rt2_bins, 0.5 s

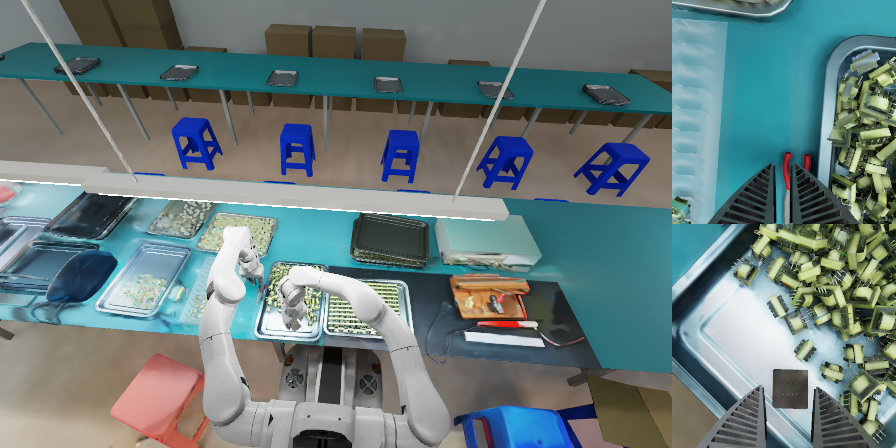R 424 178 36, 6 6 -100, 68 -73 -1, 49. L 604 388 41, 8 1 -100, 10 -99 0, 15. Camera -93 -12 1260, 68 3 -74, 7 -100 3

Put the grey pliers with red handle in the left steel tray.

0 128 127 118 128 127 130 150 124 126 115 128 128 128 224
